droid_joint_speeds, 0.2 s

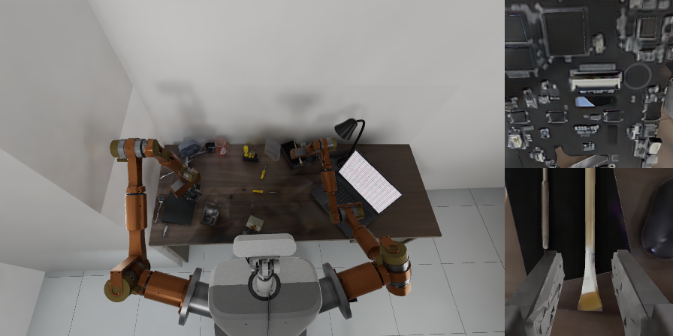R joints 160 -87 -79 -66 3 95 -3, 681 -262 125, 38 6 -92, 17 -98 1, 22. L joints -49 73 85 -106 -149 13 -78, 509 358 82, 5 5 -100, 69 -72 0, 73. Camera -98 27 1446, 47 -1 -88, -4 -100 -1

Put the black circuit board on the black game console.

[0.00, 0.00, 0.00, 0.00, 0.00, 0.00, 0.00, 0.74, 0.06, -0.25, 0.18, 0.16, -0.13, 0.09, 0.16, 0.16]
